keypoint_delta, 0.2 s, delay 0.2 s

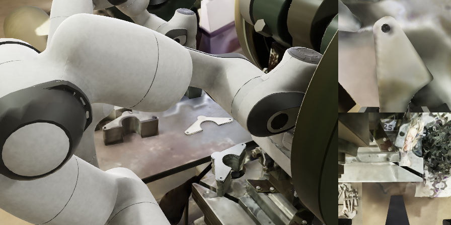R 233 596 614, 1 100 1, 43 1 -90, 78. L 54 827 1424, -1 100 5, -23 5 -97, 26. Camera 906, 0 58 82, 100 1 0

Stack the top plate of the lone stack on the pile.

L524474453503500502498502491
